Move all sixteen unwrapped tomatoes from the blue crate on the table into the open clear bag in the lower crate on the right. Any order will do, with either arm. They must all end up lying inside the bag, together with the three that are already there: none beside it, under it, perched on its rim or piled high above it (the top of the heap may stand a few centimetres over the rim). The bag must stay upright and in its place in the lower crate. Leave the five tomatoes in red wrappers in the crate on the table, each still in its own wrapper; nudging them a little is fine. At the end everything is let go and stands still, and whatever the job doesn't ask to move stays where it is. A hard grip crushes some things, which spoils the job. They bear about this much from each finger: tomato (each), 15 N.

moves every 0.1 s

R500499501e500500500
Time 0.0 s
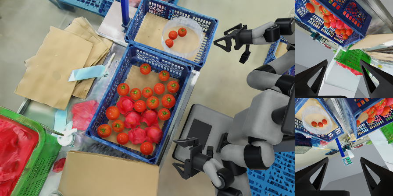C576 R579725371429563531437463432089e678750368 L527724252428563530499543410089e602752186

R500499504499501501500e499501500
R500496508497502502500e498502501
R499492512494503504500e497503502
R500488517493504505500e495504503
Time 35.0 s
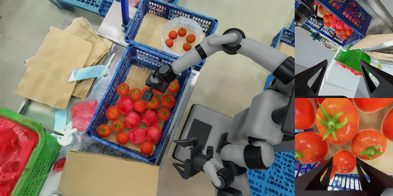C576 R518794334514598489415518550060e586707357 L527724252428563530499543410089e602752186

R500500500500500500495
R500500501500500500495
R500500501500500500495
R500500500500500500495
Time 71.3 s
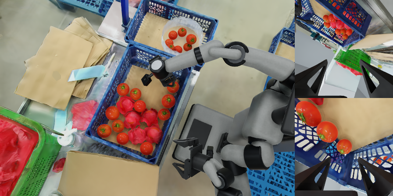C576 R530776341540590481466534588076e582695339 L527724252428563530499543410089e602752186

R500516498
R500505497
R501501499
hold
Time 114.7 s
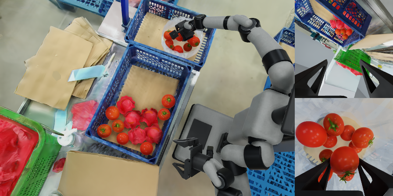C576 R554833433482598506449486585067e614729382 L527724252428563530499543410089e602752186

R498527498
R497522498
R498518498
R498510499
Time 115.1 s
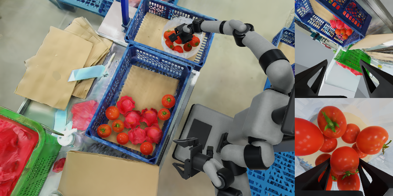C576 R553841432482598505450486585067e610735380 L527724252428563530499543410089e602752186

R499504500
hold
R499499502
R498500501
R498500501
hold
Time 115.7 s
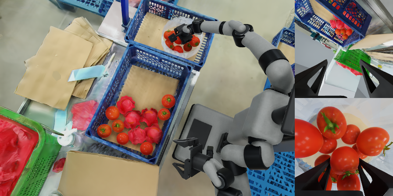C576 R553841432481598505450486585067e610735380 L527724252428563530499543410089e602752186

hold
hold
R500499501500500500515
R500498500499500500515
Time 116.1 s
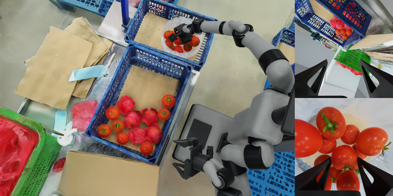C576 R553841432481598506450485585076e610735380 L527724252428563530499543410089e602752186

R501489500499500500511
R502480499
R503459500
R505443503
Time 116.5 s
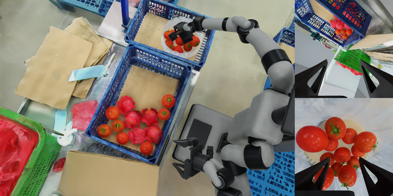C576 R552831431480598504449486585082e615727382 L527724252428563530499543410089e602752186

R505429503501499501500
R505423500500497502500
R504425491499493502500
R502426485499490503500
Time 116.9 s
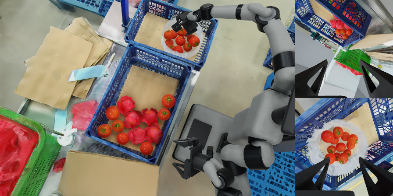C576 R552803428477597503443484580082e626708383 L527724252428563530499543410089e602752186

R497433471498486503500
R494438462498484503500
R491447452497481503500
R489452446497479502500
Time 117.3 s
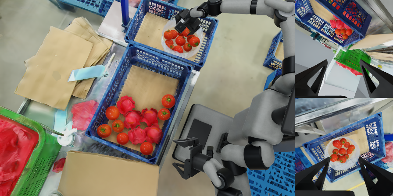C576 R548779411472596493426483565082e636695380 L527724252428563530499543410089e602752186

R489459442496477500500
R488462440496475499500
R488466438495473498500
R487467437494472496500
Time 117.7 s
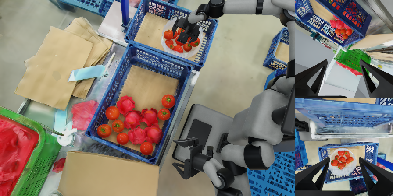C576 R543764388478595478408488537082e637689377 L527724252428563530499543410089e602752186

R483466434493471495500
R482468432492470495500
R482480430490471493500
R482490430490472492500
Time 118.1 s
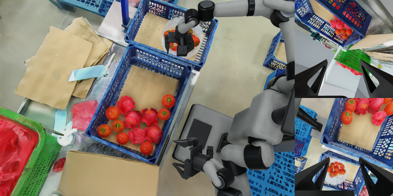C576 R535752362496592462400495498082e626689376 L527724252428563530499543410089e602752186

R481508429490473491500
R481522429489473491500
R481534433489476491500
R483541436490479491500
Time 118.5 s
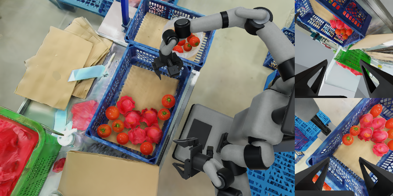C576 R526759336520586452406502465082e606699373 L527724252428563530499543410089e602752186

R489548452492484493500
R494551467493487494500
R499543485496492495500
R502534495498496497500e485516490
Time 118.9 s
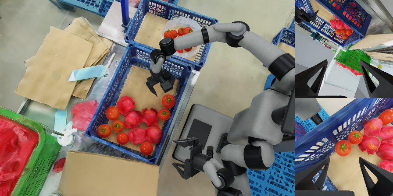C576 R524777325532580450413504451082e593713368 L527724252428563530499543410089e602752186

R503517498499497499500e493503493
R501505498
R499498497
R500498497
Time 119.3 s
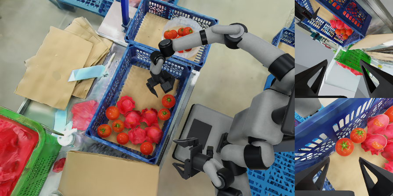C576 R524780326533580450414505450082e592713367 L527724252428563530499543410089e602752186

R501499498
R501499498
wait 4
R504507495
R507514490500499499500
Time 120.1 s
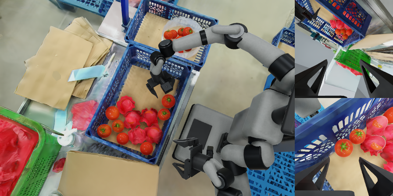C576 R524780324533580450414504449082e591714367 L527724252428563530499543410089e602752186

R509520487
R508520487499499499500
R509521487
R509519489e497501496
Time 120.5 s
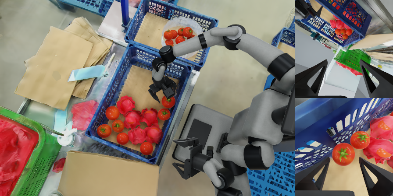C576 R527787319535579449415504448082e591716367 L527724252428563530499543410089e602752186

R508517490e497499495
R506514490
R500505495
R501503498
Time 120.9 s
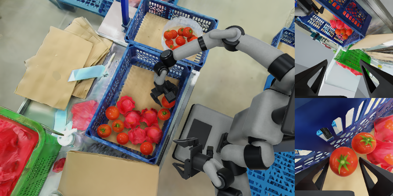C576 R529791316535579449415504448082e590716365 L527724252428563530499543410089e602752186

R501503500
R501503500
R501503500
R501503500
R501502500
hold
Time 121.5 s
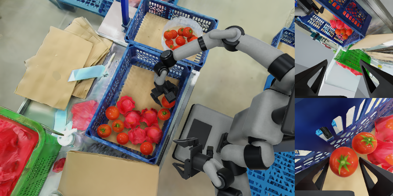C576 R529792316535579449415504448082e590716365 L527724252428563530499543410089e602752186

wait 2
R500500500500500500495
R500500500500500500495
R500500500500500500495
R500500500500500500495
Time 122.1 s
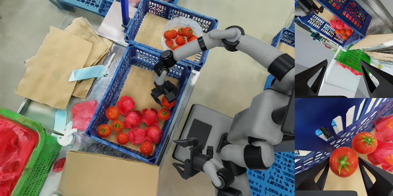C576 R529792316535579449415504448075e590716365 L527724252428563530499543410089e602752186

R500500500500500500495
R500500500500500500495
R500500500500500500495
R500500500500500500495
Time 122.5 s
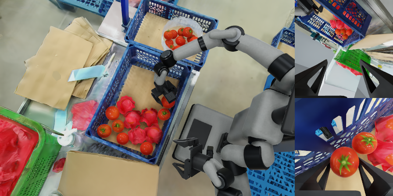C576 R529792316535579449415504448071e590716365 L527724252428563530499543410089e602752186

R500500500500500500495
R500500500500500500508
R498492503
R496485507501501500500
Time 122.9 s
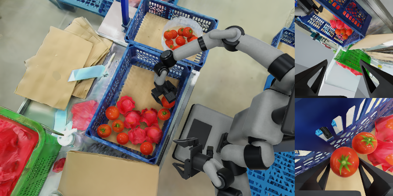C576 R529791317535579450415505448070e591715366 L527724252428563530499543410089e602752186

R492471513502503500500
R487457517501506501500
R483445524502510503500
R483441528504512503500
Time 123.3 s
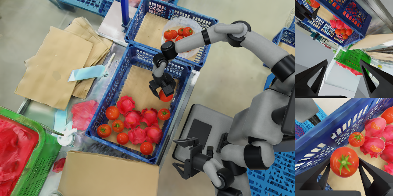C576 R525776323530581449410506457070e594707367 L527724252428563530499543410089e602752186

R487443531504514503500
R489447531504515503500
R494460528503513502500
R497469524502511502500
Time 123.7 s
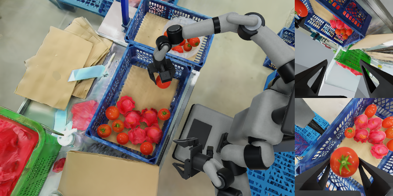C576 R521760334518584449403505475070e600697368 L527724252428563530499543410089e602752186

R499482512501505501500e508486498
R499491504e503491496
R499497500
R500497498
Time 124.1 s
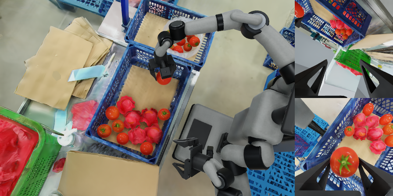C576 R522757337516585449403505478070e602694368 L527724252428563530499543410089e602752186

R499496499
R499496499
R500497500
hold
